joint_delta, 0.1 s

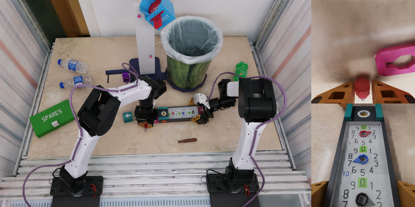R joints -2 121 63 -41 -59 -101, 314 -176 23, -5 85 -52, 100 5 -1, 68. L joints -42 130 96 -69 9 -33, 257 35 13, -27 4 -96, -17 -99 0, 14. Camera -168 -5 967, 49 0 -87, -2 -100 -1

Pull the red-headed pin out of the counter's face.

R501498493528504504459 L501496499503505500494
